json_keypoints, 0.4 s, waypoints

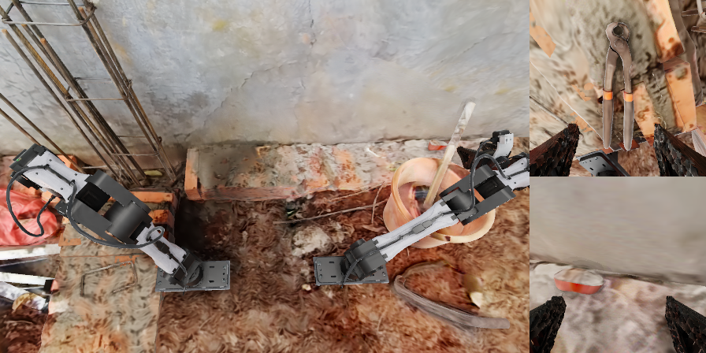R 359 -672 71, 88 24 -41, 22 -97 -10, 89. L 168 489 118, -3 -6 -100, 88 -48 0, 66. Camera -177 32 948, 46 -2 -89, -4 -100 0
{"right": {"points": [254.2, -701.2, 120.7, 347.2, -619.0, 76.3, 371.6, -725.1, 65.6]}, "left": {"points": [172.4, 497.0, 237.3, 205.9, 469.0, 117.7, 130.6, 509.8, 117.6]}}

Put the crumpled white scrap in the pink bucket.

{"right": {"points": [266.0, -680.0, 90.8, 351.2, -584.5, 58.9, 380.8, -685.0, 25.8]}, "left": {"points": [172.5, 497.1, 237.5, 206.0, 468.9, 117.8, 130.4, 510.0, 117.9]}}
